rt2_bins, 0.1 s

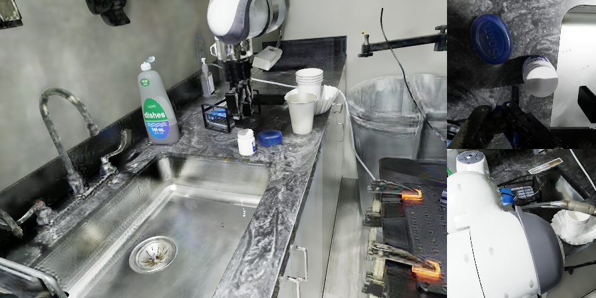R 544 -176 104, -1 1 -100, -1 100 1, 67. Camera 265 538 428, 39 -79 -47, -92 -37 -15

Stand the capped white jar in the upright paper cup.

0 128 128 128 128 128 128 61
